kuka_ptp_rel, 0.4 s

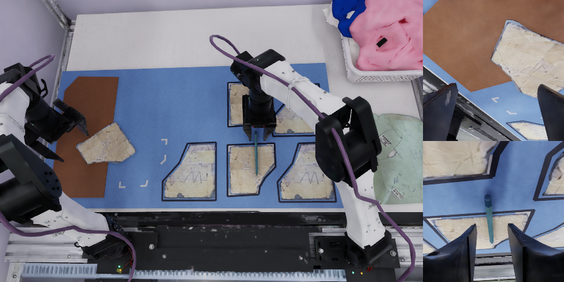R joints 34 131 109 -75 -3 34, 307 -63 36, -13 -1 -99, 0 -100 1, 34. L joints 28 104 82 -69 -8 -30, 260 453 87, -11 11 -99, 84 -53 -15, 88. Camera 4 6 849, 33 7 -94, 3 -100 -7

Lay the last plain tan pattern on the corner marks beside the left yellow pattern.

R: GRIP(34.0)
L: PTP_REL {A1 1.30, A2 1.13, A3 1.01, A4 -0.57, A5 5.75, A6 17.10}
L: GRIP(88.4)
